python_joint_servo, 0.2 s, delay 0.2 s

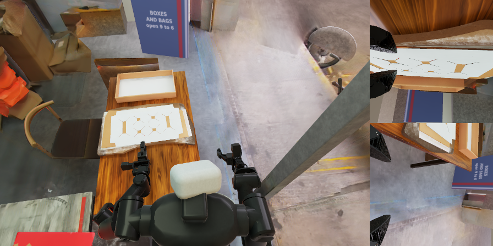R joints 10 -8 -1 -126 -4 53 8, 494 -234 125, 82 11 -56, 15 -99 2, 92. L joints -2 35 -32 -96 132 -37 2, 550 315 74, 92 12 -37, 36 6 93, 30. Camera -113 19 1376, 54 1 -84, -1 -100 -1
right.servo_j([0.176, -0.140, -0.021, -2.198, -0.068, 0.926, 0.146])
right.gripper.move(0.092)
left.servo_j([-0.043, 0.617, -0.557, -1.674, 2.300, -0.638, 0.031])
left.gripper.move(0.030)

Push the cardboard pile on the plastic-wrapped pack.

left.servo_j([-0.008, 0.627, -0.550, -1.706, 2.287, -0.652, 0.002])
